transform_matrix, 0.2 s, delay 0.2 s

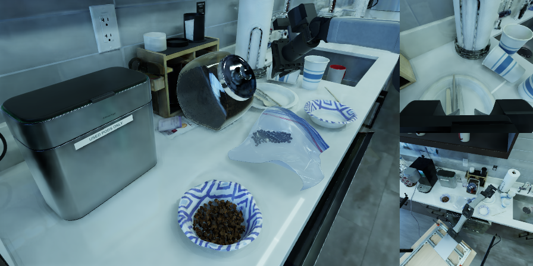R 629 -60 91, 78 -16 -61, -20 -98 -1, 28. Camera 13 565 395, 74 -39 -54, -46 -89 0
matrix: 0.595 -0.205 0.777 0.629 -0.129 -0.979 -0.159 -0.060 0.793 -0.006 -0.609 0.091; gripper: 0.028

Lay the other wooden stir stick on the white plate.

matrix: 0.605 -0.207 0.769 0.629 -0.133 -0.978 -0.158 -0.062 0.785 -0.007 -0.619 0.085
